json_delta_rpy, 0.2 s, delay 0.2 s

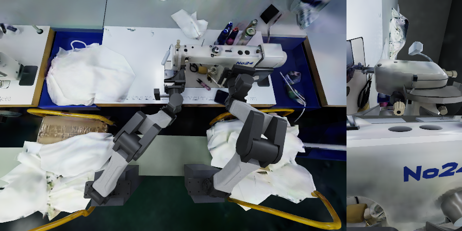R 553 -371 86, 93 -16 -33, -17 -99 0, 73. L 541 -113 122, 100 2 0, 0 2 100, 67. Camera 158 -27 756, 25 -6 -97, -1 -100 5

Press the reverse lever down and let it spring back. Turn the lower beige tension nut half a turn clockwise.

{"right": {"position": {"x": -6.3, "y": 2.1, "z": -22.4}, "rotation": {"roll": 0.8, "pitch": 2.3, "yaw": 0.0}}, "left": {"position": {"x": -0.3, "y": -0.3, "z": -0.5}, "grip": 0.14}}
